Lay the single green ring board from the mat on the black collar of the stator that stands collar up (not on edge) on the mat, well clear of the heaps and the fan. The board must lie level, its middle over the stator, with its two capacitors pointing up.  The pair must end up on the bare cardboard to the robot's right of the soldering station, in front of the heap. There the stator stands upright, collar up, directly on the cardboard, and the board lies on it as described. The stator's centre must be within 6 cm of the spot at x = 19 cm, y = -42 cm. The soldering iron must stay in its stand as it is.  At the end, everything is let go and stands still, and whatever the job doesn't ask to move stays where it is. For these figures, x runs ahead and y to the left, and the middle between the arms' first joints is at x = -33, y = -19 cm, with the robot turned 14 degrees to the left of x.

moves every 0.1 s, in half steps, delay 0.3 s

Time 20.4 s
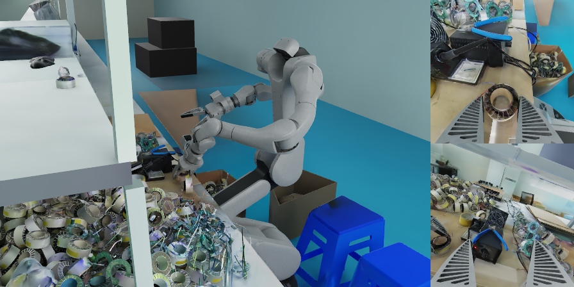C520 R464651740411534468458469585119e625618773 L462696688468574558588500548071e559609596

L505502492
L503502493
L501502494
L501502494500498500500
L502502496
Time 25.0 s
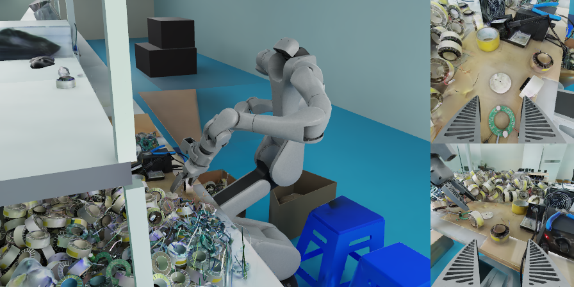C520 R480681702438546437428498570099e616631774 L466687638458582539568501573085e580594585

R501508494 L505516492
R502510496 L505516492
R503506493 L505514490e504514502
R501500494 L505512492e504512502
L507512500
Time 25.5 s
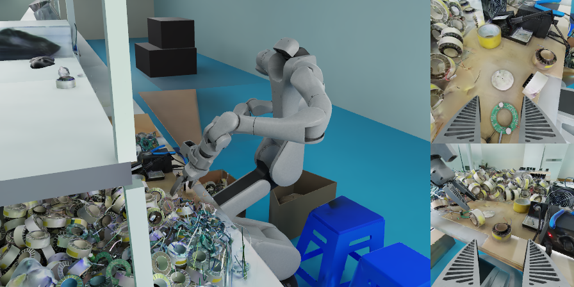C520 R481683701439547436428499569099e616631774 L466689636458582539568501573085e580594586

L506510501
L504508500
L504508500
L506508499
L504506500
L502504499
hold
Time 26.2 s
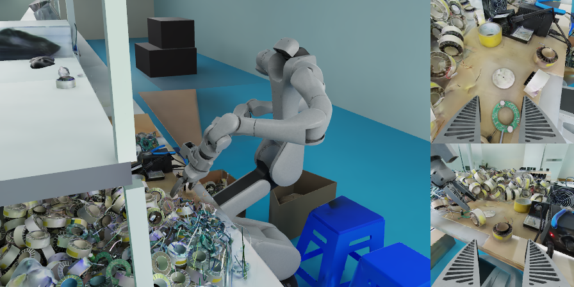C520 R481683701439546436428499569099e616631774 L466690635458582539569501573085e581596586

hold
hold
L498512501500500500495
L498520504500500500495
L496520505501502502490
L496516505501502502490
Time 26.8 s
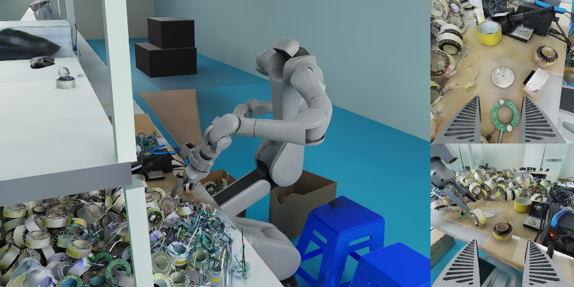C520 R481683701439546436428499569099e616631774 L466691635458582539568500573084e581596586

L497512507502500499490
L497510507502500499490
L498508504501500502490
L497508502501500502490
L497508502500502500490
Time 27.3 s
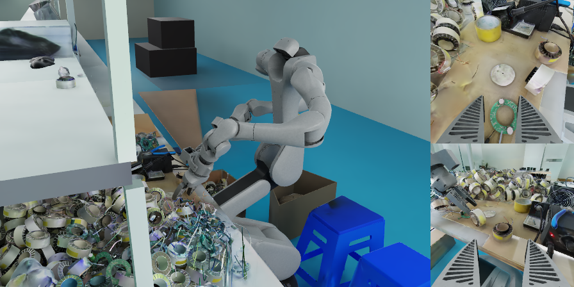C520 R481683701439546436428499569099e616631774 L466696635459582539568499573063e579598586

L497506502500502500490
L496498505501500502490
L495496503499500503490
L498494504501500502491
L497494502501500502496
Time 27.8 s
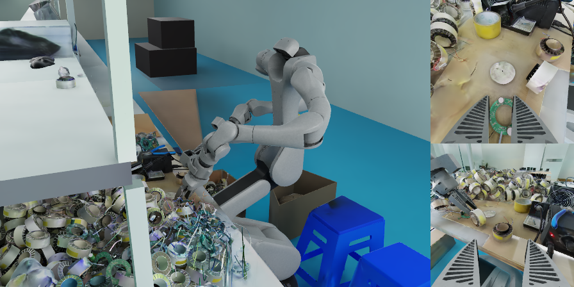C520 R481683701439546436428499569099e616631774 L466698635459582539569499573042e579599587

L497494502
L498496501
hold
hold
hold
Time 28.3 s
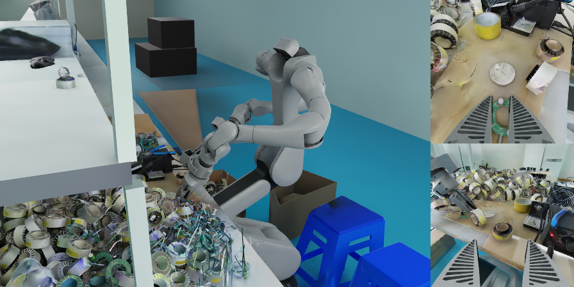C520 R481683701439546436428499569099e616631774 L466698636459582539569500573033e579599587

hold
L500500500500500500495
L500500500500500500495
L500500500500500500492
L500500500500500500492
L500500500500500500492
L500500500500500500492
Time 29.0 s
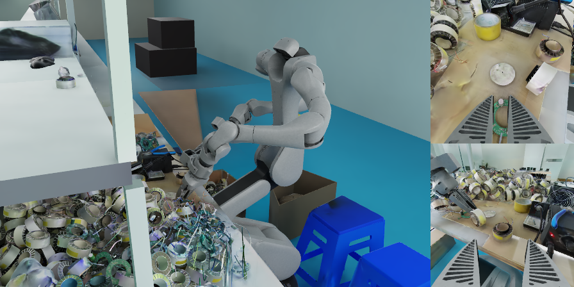C520 R481683701439546436428499569099e616631774 L466697636458582539569500573026e579599587

L500500500500500500492
L500500500500500500494
L500500500500500500495
L500500500500500500495
L500500500500500500495
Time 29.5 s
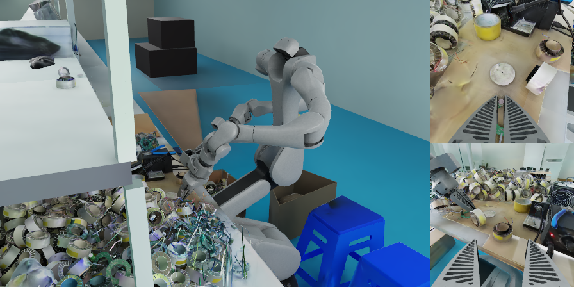C520 R481683701439546436428499569099e616631774 L466697636458582539569500573011e579599587

L500500500500500500506
hold
L498474504
L498448508500496500500
L496418512500490500500
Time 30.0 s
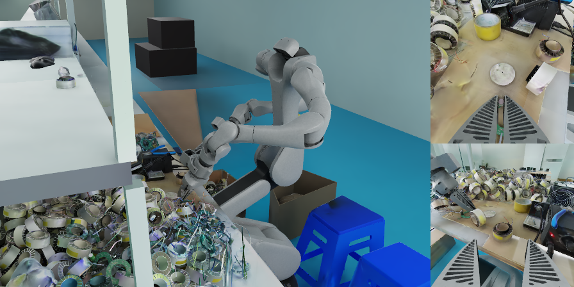C520 R481683701439546436428499569099e616631774 L466697636458582539569500573010e579598586

L498404515499488498500
L493418542497482499500
L486436569497476499500
L497476586501480497500
L500504587501482497500
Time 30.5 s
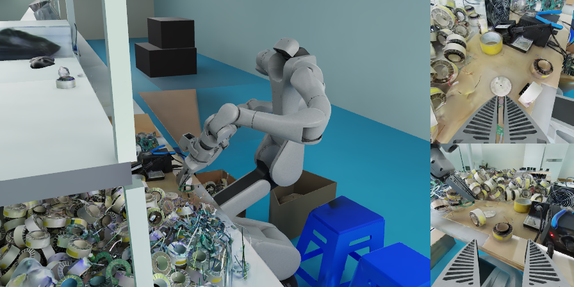C520 R481683701439546436428499569099e616631774 L463677640453581535560501580010e578597587

L498512584501482497500e446530524
L489504577499478498500
L479498581498476501500e433518529
L481500591500476500500e429506530
L480500585500474500500e427488526
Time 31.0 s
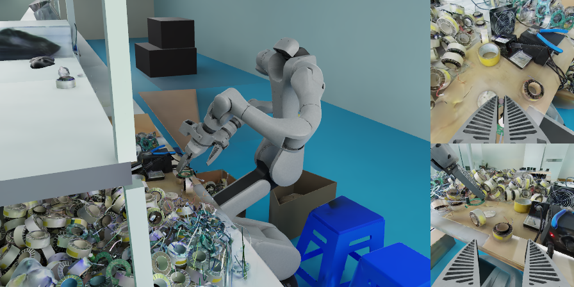C520 R481683701439546436428499569099e616631774 L461674658449582526546500589010e568606592

L479502572499476503500
L476496557500482504500
L469480526499488506500
L467484511498492508500e459440506
L479500511499496506500e475474509
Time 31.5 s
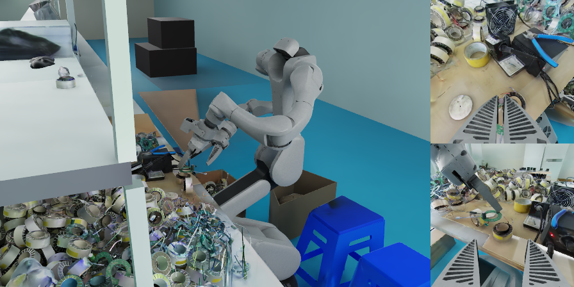C520 R481683701439546436428499569099e616631774 L461681679448583517529498596010e553603597

L488508515
L492512514
L497516511500498500500
L499516510e484482508
L498512508e483474506
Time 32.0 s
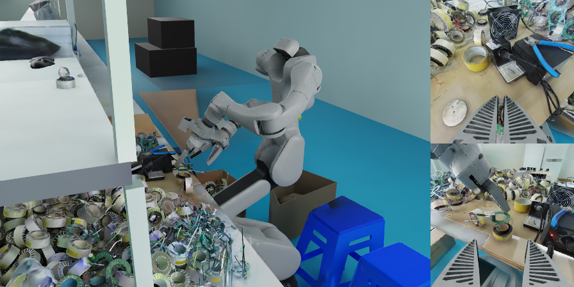C520 R481683701439546436428499569099e616631774 L457680682444582514525500597010e546593598

L489498505
L491502505
L497508507
L499508506e487478506
L500506504e489478505
